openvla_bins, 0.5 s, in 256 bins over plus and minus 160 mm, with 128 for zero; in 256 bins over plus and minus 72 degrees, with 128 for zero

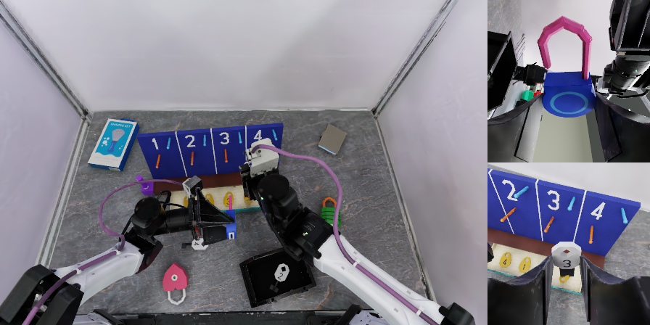R 21 16 697, -32 -66 68, 94 -32 13, 33. L -37 152 672, 99 -13 11, -1 -67 -74, 62. Camera 877, 1 -47 -88

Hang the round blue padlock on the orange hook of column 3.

101 103 162 124 133 134 0 128 128 128 128 128 128 63
